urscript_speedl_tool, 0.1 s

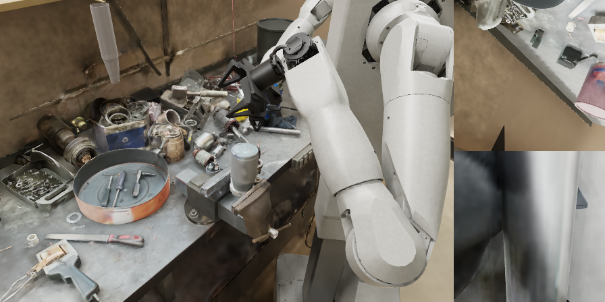R 131 816 1297, 0 100 0, -21 0 -98, 24. L 0 403 771, -79 61 12, 21 44 -87, 89. Camera 833, 0 59 81, 100 0 0

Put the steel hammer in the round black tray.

speedl(in_tool([0.006, -0.003, -0.067, 0.00, 0.00, 0.00]), a=5) # right
rq_move(255) # right
speedl(in_tool([0.000, 0.000, 0.000, 0.00, 0.00, 0.00]), a=5) # left
rq_move(3) # left
